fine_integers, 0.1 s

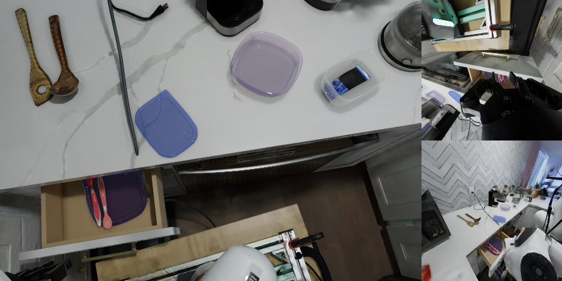R 155 316 8, 22 -36 -91, 10 93 -34, 44. Camera 136 -28 763, 26 -7 -96, -26 -96 0
15481,31569,845,934,28561,-5256,4427

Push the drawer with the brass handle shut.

13268,32914,-4961,777,28425,-5719,4354
